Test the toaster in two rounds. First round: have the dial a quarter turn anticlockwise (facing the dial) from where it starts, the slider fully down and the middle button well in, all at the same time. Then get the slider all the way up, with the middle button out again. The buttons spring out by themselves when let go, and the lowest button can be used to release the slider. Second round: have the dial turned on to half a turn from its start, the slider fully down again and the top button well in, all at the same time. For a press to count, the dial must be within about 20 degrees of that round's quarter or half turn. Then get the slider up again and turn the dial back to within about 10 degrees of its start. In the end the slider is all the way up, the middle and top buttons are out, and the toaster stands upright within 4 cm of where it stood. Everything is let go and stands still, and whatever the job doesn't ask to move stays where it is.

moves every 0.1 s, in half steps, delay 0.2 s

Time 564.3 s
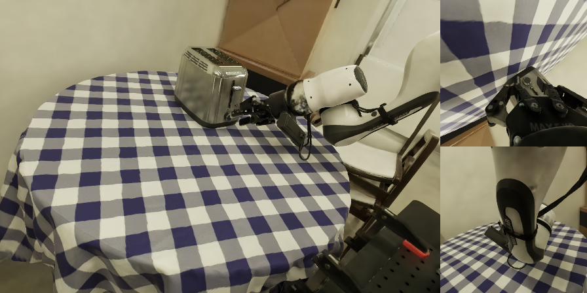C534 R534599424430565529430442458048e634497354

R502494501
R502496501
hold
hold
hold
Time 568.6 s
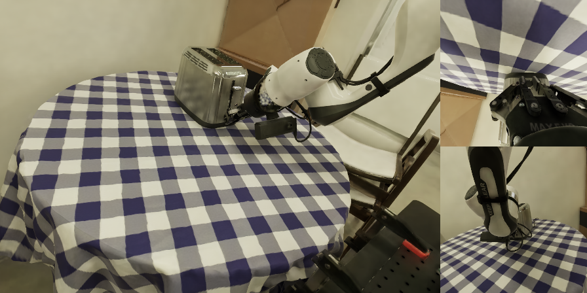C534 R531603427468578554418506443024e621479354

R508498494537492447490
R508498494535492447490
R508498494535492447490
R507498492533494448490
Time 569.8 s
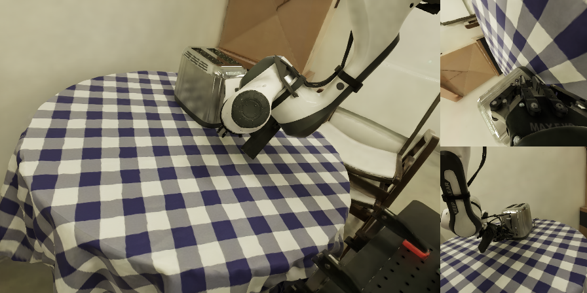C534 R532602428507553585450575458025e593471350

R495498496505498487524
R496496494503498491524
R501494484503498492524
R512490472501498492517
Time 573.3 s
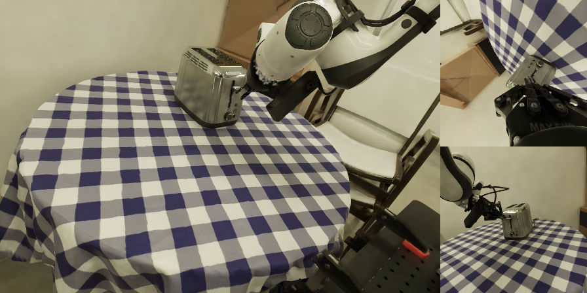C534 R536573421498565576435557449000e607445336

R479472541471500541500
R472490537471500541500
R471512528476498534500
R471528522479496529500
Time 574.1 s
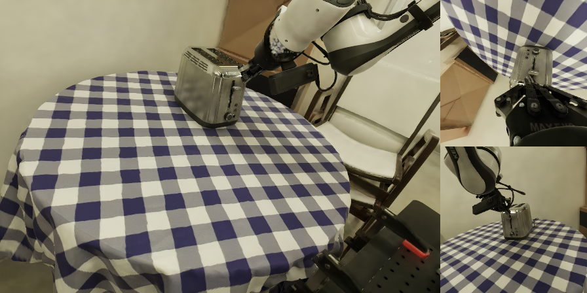C534 R533570429479576562419522445000e615450340

R489566507501492503500
R493572508501494503500
R494574506
R495574507
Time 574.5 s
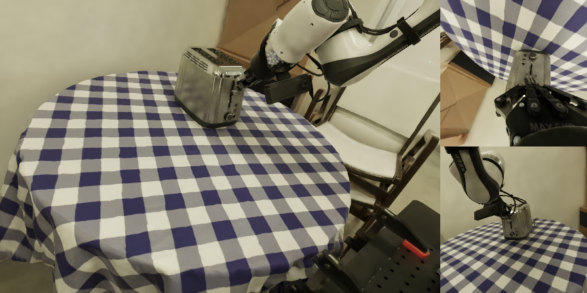C534 R532577429477577560419519444000e617456344

R495566507
R495558507
R495552507
R495548507
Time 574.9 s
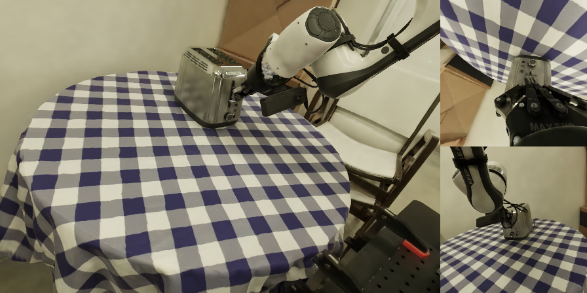C534 R532585429477577559419519444000e618462348

R495546507
R495544507
R496542505
R496542505
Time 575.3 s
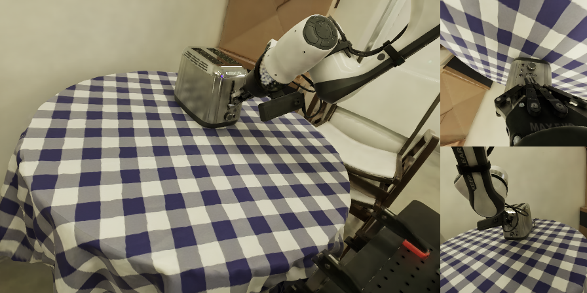C534 R532588429476577559419518444000e618465349

R496540505
R497538503
R497540503
R497544501
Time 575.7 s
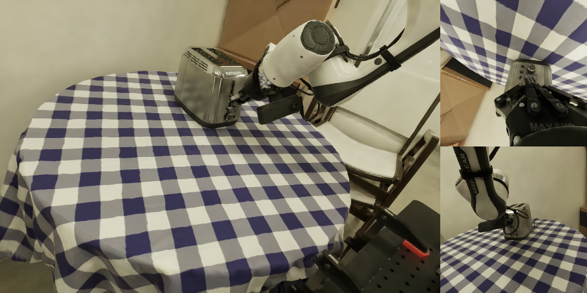C534 R531590429476577559419518444000e618467350

R500538500
R500530500
R501520496
R501508496
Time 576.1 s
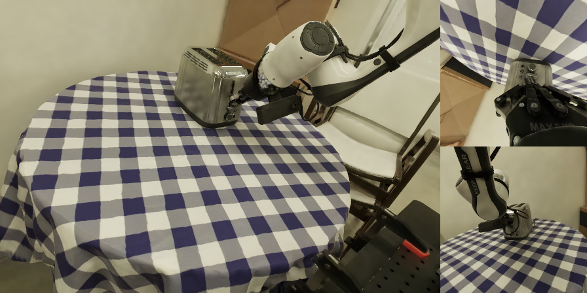C534 R531590430476576560419518444000e619467350

R505490493497498503500
R506472489492498510500
R515460480484500522500
R528456469477500530500
R546470476473502535500
R561484483472502537500
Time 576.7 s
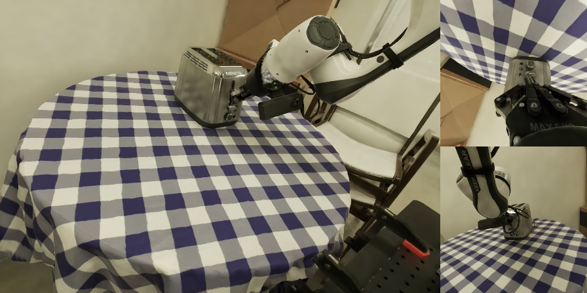C534 R531587429471577557418511444000e621466349

R553510489473504535500
R532530492476502534500
R511542498479502531500
R491544501481500529500
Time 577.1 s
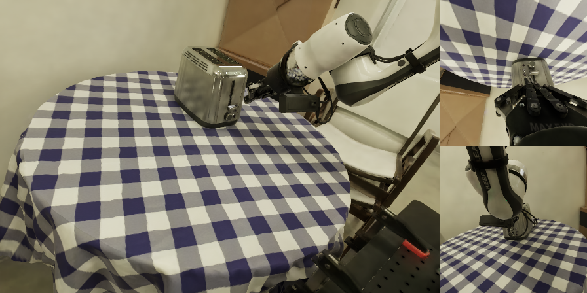C534 R539584428459578548417490446000e630467348

R481540506484500528500
R478530507485498524500
R482524511488498521500
R485520512492496516500
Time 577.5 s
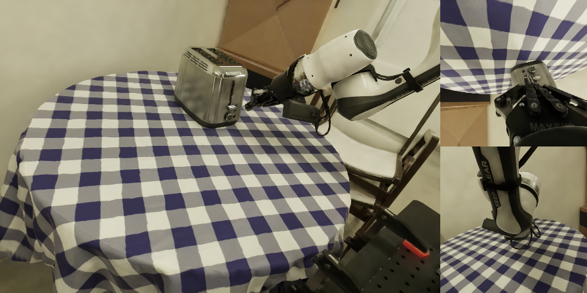C534 R540590427450576542418474450000e635476350

R485516514494496513500
R482514515494496513500
R485512512497494509500
R489508507500494506500
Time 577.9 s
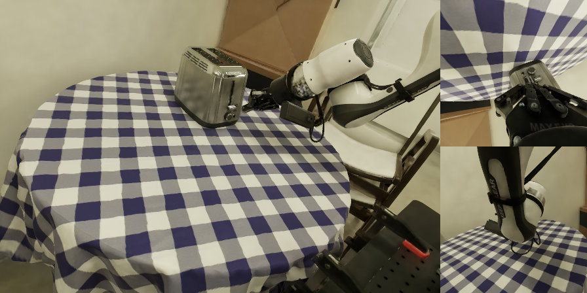C534 R538592428445574539419464453000e635482352

R494506504501494503500
R498504499501494503500
R498502499501494503500
R499502497502494501500
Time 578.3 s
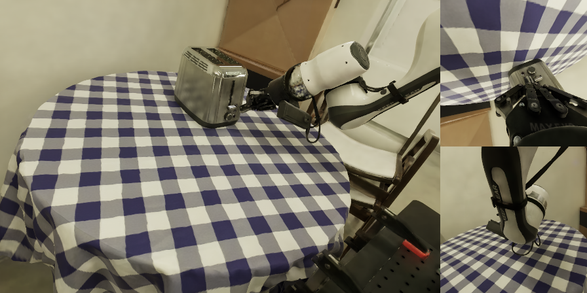C534 R537593430443573538420462454000e633484353

R501504498
R501506498
R498504499
hold
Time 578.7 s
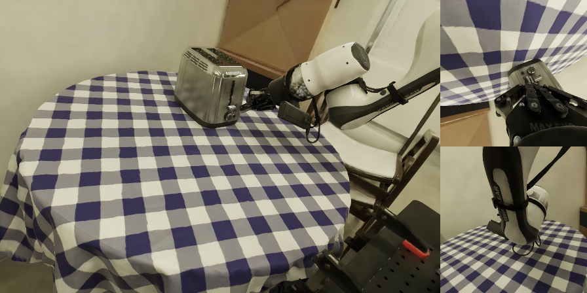C534 R537593430442572537421461452000e633484353

hold
hold
hold
hold
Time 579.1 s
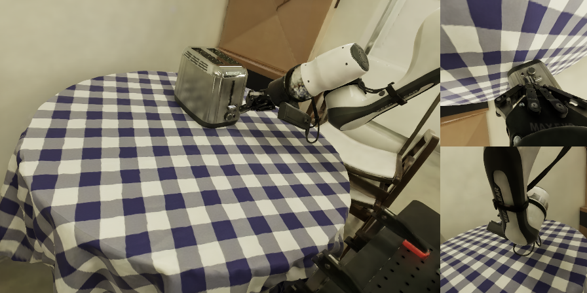C534 R537594430442572537422462451000e632485353

hold
R498500506
R495500509
R491500514
R492500512
R489500513
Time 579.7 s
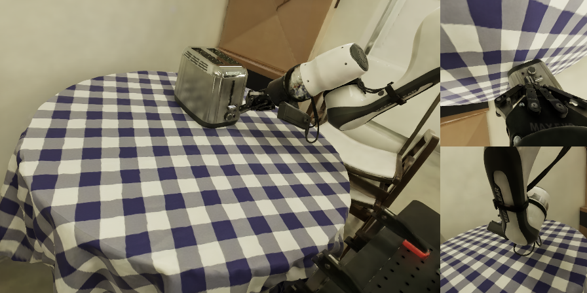C534 R536594430442572537422461451000e631485353

R491500514
R492500512
R495500509
R498500506
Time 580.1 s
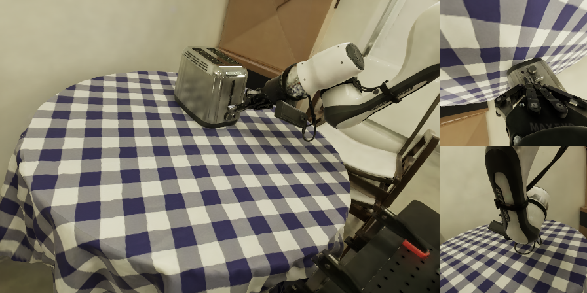C534 R535594432441572537422462451000e628485354

R499498504
R499498504
R499498504
R499498504
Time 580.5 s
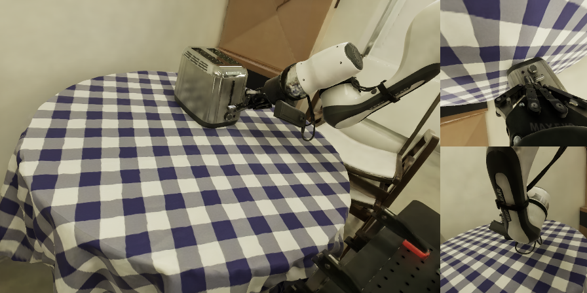C534 R535594433441572537422462451000e627485354

R499498504
R499498504
R499498504
R499498504
R499498504
R499498504
R499498504
R499498504
R499498504
R499498504
R499498504
R507496492
R515496480
R524504468
R530512457
R529532459
R521546465
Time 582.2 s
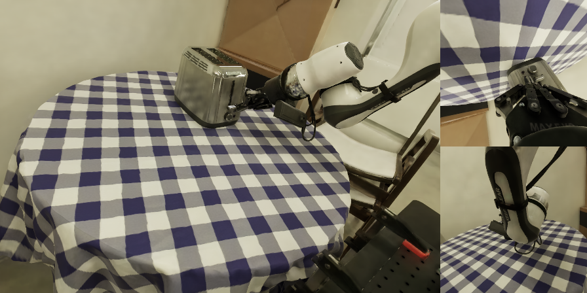C534 R535594432442572537421462451000e629486354

R510540472
R497534484
R491524497
R492516506504496501500
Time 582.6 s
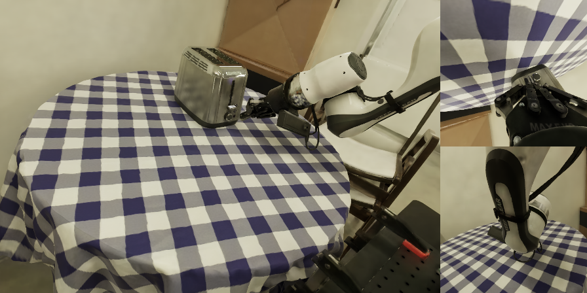C534 R538600429443573537420461453000e634489353

R490512511504496501500
R488510511504494501500
R487510508504494501500
R489508502
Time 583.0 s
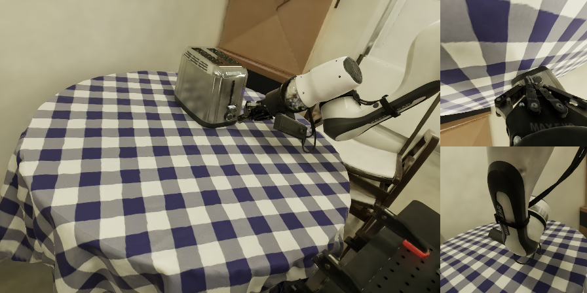C534 R537602430443573537420461453000e633492354

R489508502
R490508503
R493508502
R496506501
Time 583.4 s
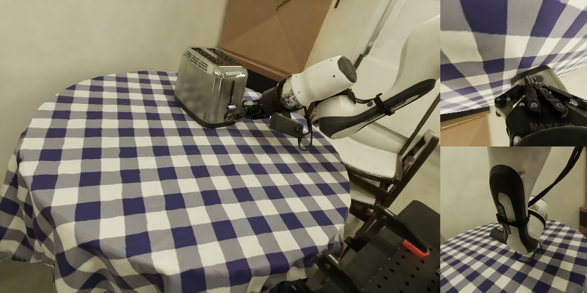C534 R535603432443573538420463452000e630492355

R496504501
R496504501
R496504501
R496504501
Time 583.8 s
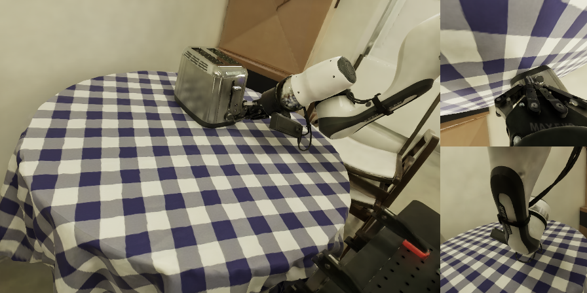C534 R535603432442573537421462452000e628493355

R496504501
R496504501
R496504501
R496502501
R496502501
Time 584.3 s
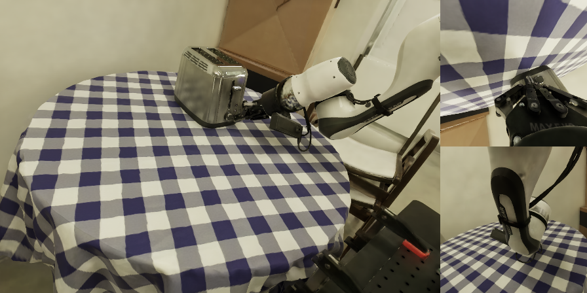C534 R535603432442573537421462452000e628493355

R497502501
R497502501
hold
hold
R497496501
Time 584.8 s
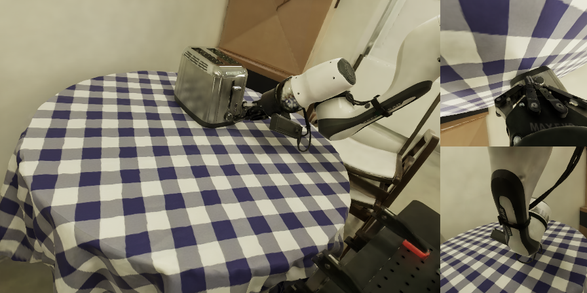C534 R535604432442573536422462451000e628494355

R499496502
R499494502
R501492503
R501492503
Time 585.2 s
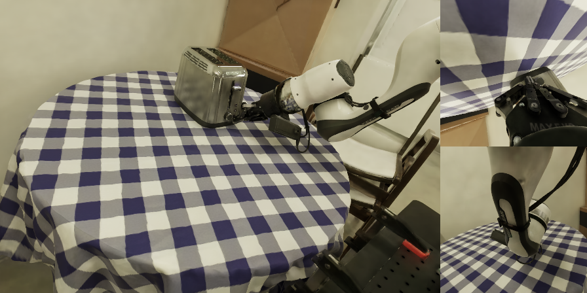C534 R534604432441572536422461451000e629495355

R514490490
R525486477500498500500
R537478460504498495500
R546472446506496489500
R536466432512496479500
R523462421514494471500
R500472428518494462500
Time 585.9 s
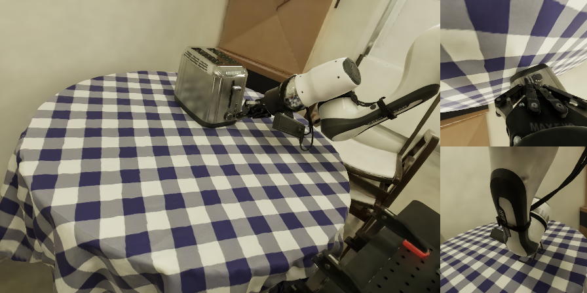C534 R537600431441571539422462450000e634493354

R484484437523492453500
R490496450527492448540
R502500458529492447540
R516500467531492447540
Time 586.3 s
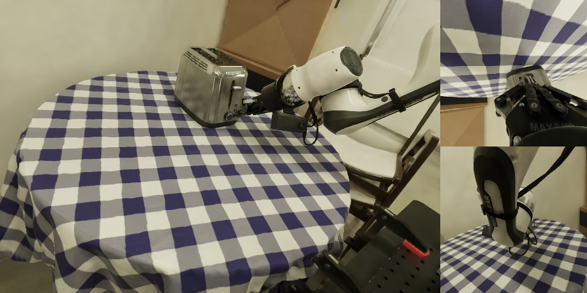C534 R534596426451575545418478446001e638487351

R524496472532492450536
R529494476534492450527
R531496477535492449518
R531496477535492449509
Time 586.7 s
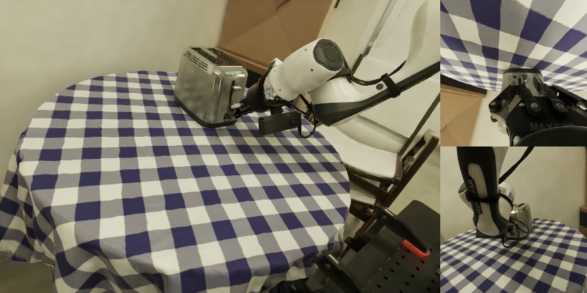C534 R530597424467577554418505443034e630479352

R529496478535492449500
R527492482534492450500
R527490484536492451500
R528490486536492451500
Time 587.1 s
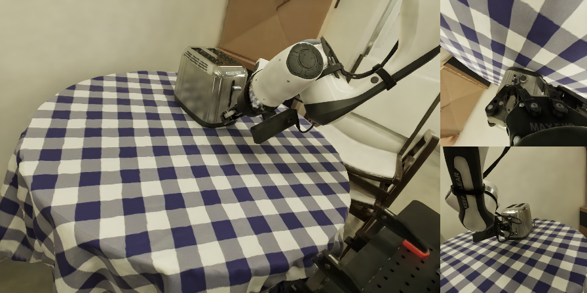C534 R530598422483574565424532443048e621473352

R528490486536492451500
R527490488534492452500
R525490488534492452500
R525490490532492458500
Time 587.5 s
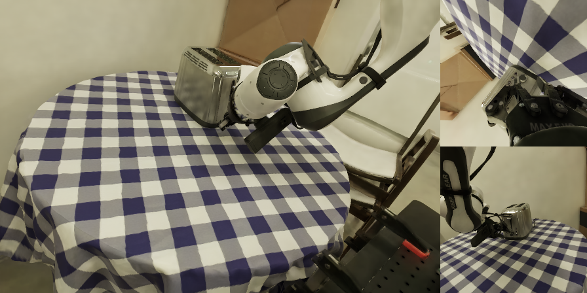C534 R530599421497565576436557448048e610471352

R525490490528494461500
R522492497521496471500
R520496505515496480500
R519498511509498486500
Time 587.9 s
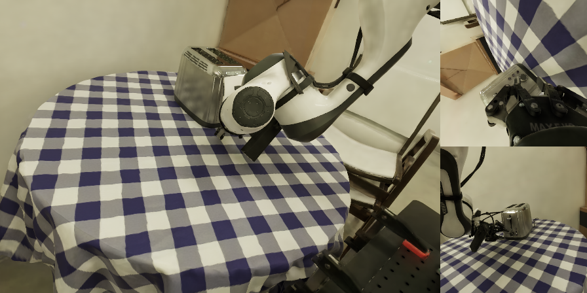C534 R530599420506554584451575456048e601471352

R519502517508498490500
R516504516507500492500
R513504511506500494500
R509504505506500496500
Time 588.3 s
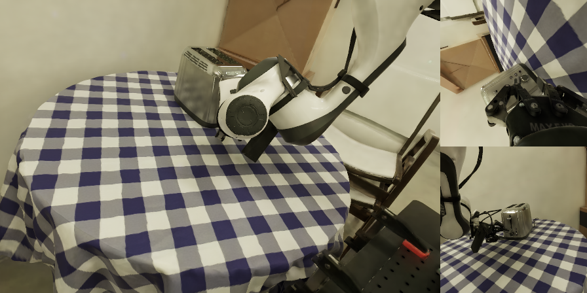C534 R531598422509550586456580458048e598472351

R510504501
R510502501
R512502502
R510500501
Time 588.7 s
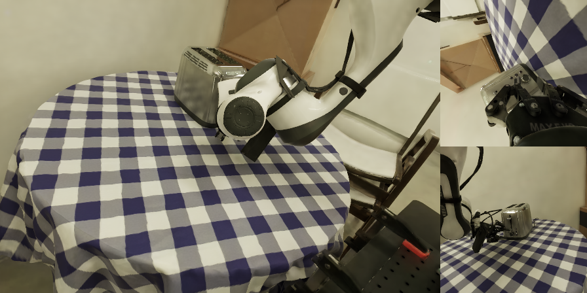C534 R531599423510549587457581459048e597472352

R504498499
hold
R498496499
R500496500
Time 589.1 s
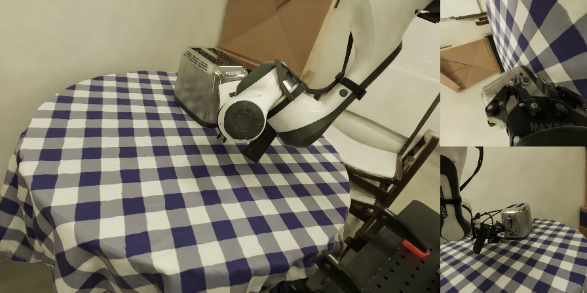C534 R532599423511548587459582460048e596473352

hold
hold
R500496500
R498496499
R498496499
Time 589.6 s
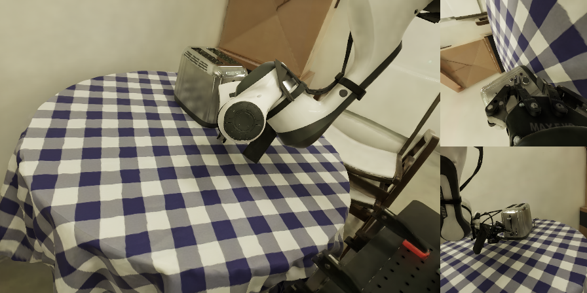C534 R532599423511548587459582460048e596473352

hold
hold
hold
R500500506
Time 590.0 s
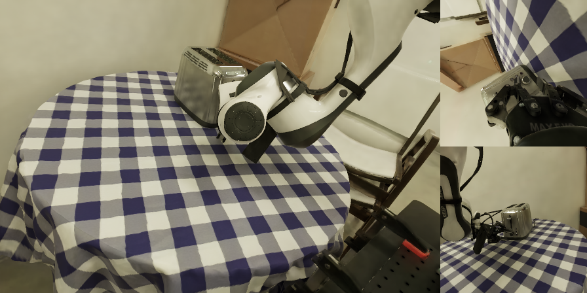C534 R532599423510547588458582461048e596473352

R497502514
R497508522
R494512530
R493516532
R490522528
R489524519
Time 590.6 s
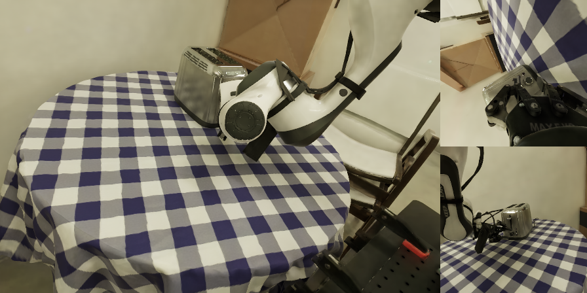C534 R533598425510546588458583462048e596473351

R488526515494500500500
R488526511494500500500
R489526509494500500500
R489526507494500500500
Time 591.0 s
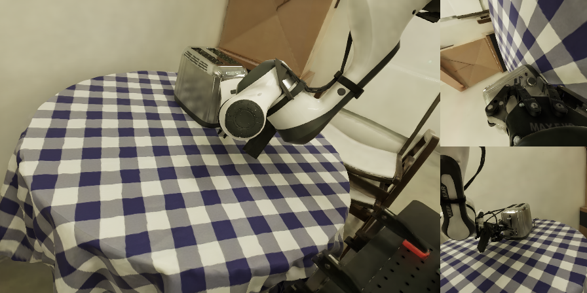C534 R533598428510545589458583463048e596473352

R492526506494500500500
R492524506494498500500
R492524506494498500500
R494524506494500498460
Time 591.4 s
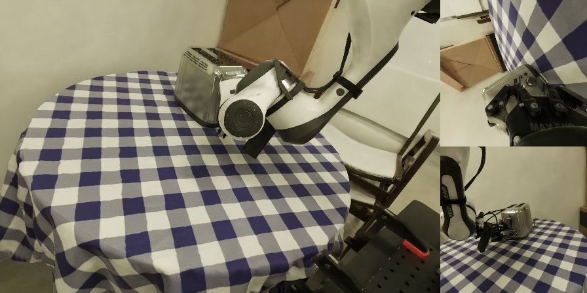C534 R532598428510546588458582462048e596474352

R494520504496500499460
R497516503499500497460
R497510501499498497464
R498504499498498499474
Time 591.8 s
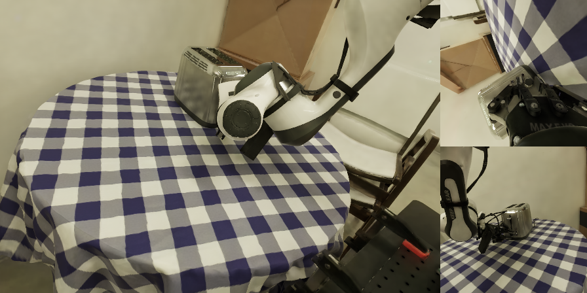C534 R532601429510547588457581461031e596475352

R497506497495498502475
R499506497491498507475
R499506497489500513475
R499506496482500521490
R499506496478502526490
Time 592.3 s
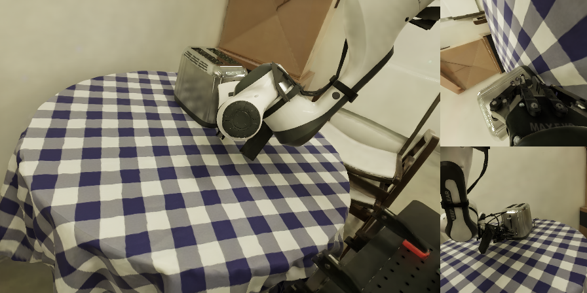C534 R532601429510548587456581461025e596476353

R500508494474502533490
R502508494472502539490
R502508494468504542490
R502506494468504544490
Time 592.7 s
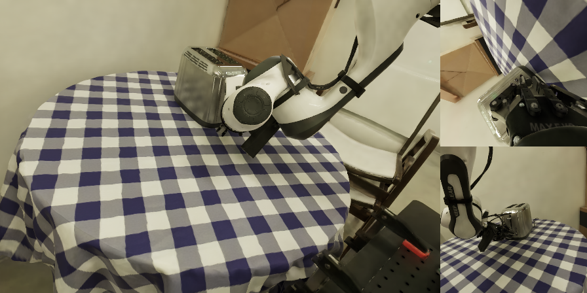C534 R532602429505556583446571455025e602474353

R502506494467504546490
R502506494467506546490
R502506494467506546490
R502506494467508546490
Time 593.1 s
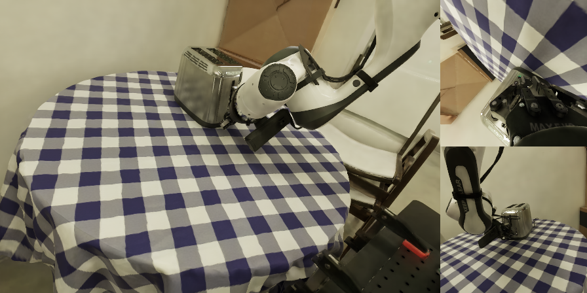C534 R531602428492568572432549446025e611474353

R502506494467508546490
R502504494466508548490
R502504494466508548490
R502504494466510548490
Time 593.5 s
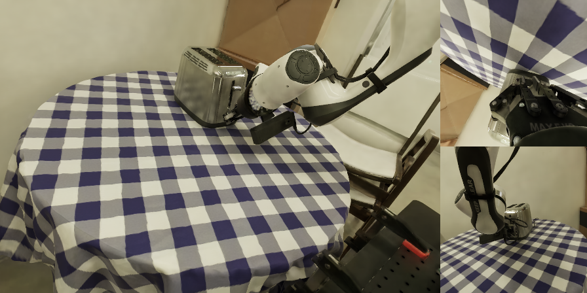C534 R531602428477576561422524442025e620477354

R502504494466510548490
R502504494465510547490
R502504494465510547490
R502504494465510547490
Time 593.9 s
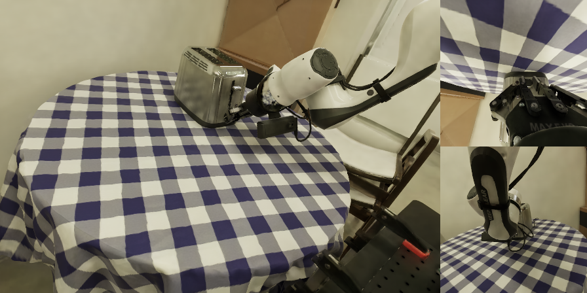C534 R530602427460577550419496442025e628485354

R504504495466510543490
R504504495468508542490
R503504497470508536490
R503504499474506533490
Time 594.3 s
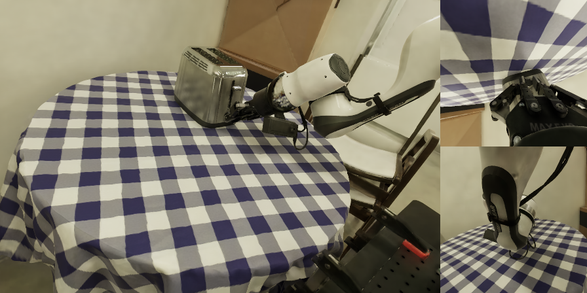C534 R530602427444573539421468448025e632493354

R500504500478506526490
R500504500482506521490
R499504502485506518490
R499504502486506516490
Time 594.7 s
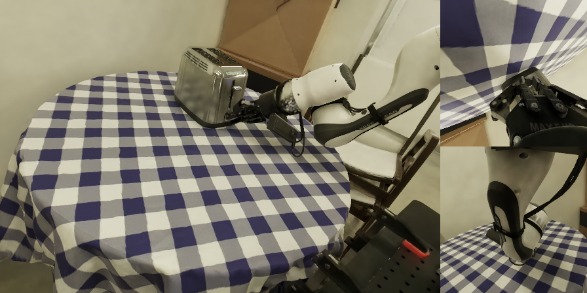C534 R530602427433567531427449454025e630498355

R499504504487504512490
R499504504490504509490
R499502504494504504524
R499500504495504502524
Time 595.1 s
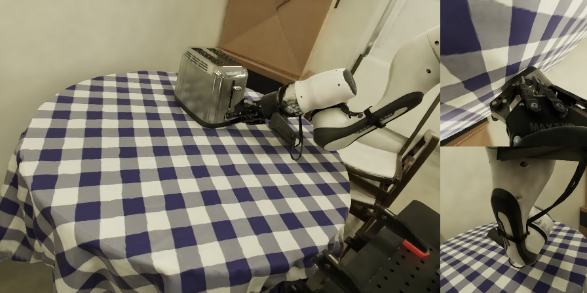C534 R529602427428563528431441458025e627500356

R506496496495504502524
R510492489495504502516
R513488488497504503507
R515484486497504503500e541490491
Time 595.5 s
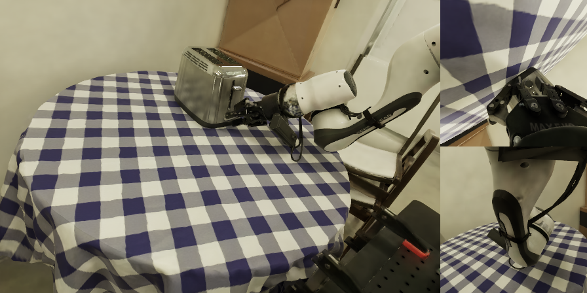C534 R530602426428563527432440458045e626500356

R518482485
R520480486
R519482488498506499500
R517482489496506499500
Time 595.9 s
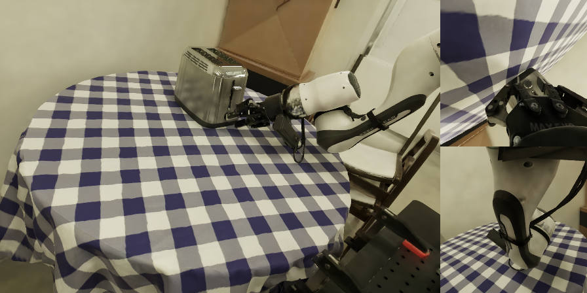C534 R531601424427562527433439458048e629500355

R510486491497506497500
R507488492
R504488495
R505486498
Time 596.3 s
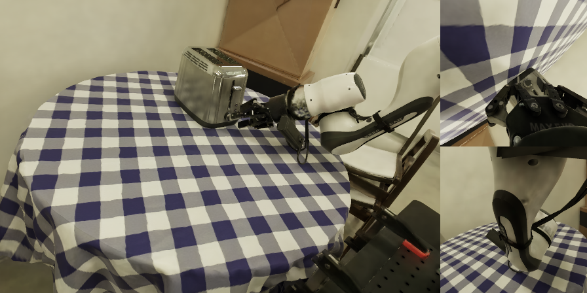C534 R533601423426562527433438459048e632500355

R507486498
R507488498
R507488498
R508490496
